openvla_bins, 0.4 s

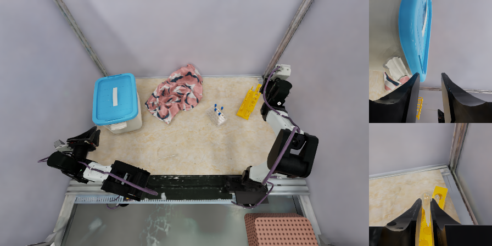R 424 -215 800, 22 -81 55, 97 18 -13, 10. L -425 37 733, -4 -84 55, -3 -54 -84, 28. Camera 859, -3 -48 -87

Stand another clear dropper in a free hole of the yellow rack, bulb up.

130 146 164 127 128 129 0 128 128 128 128 128 128 82
